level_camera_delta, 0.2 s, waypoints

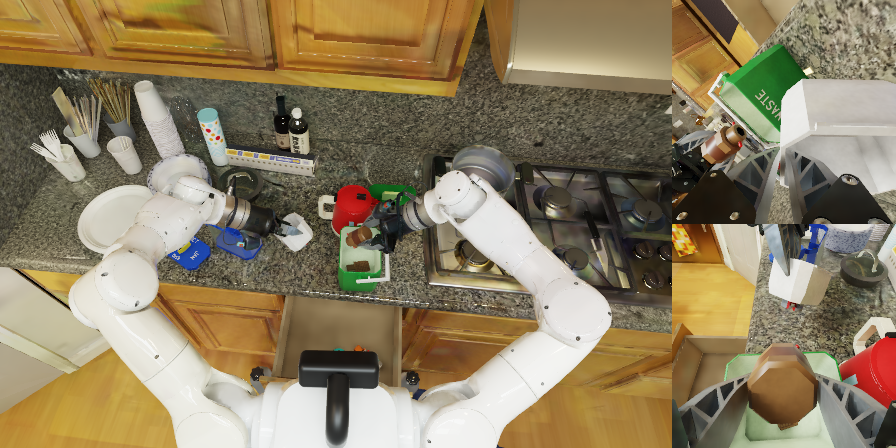R 79 914 567, -69 72 9, 10 -3 99, 44. L -90 931 591, 82 57 7, -46 57 68, 3. Camera 1113, 1 83 55, 100 -1 0

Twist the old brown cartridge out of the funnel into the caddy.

R504517501499501498457 L505514498511507515497
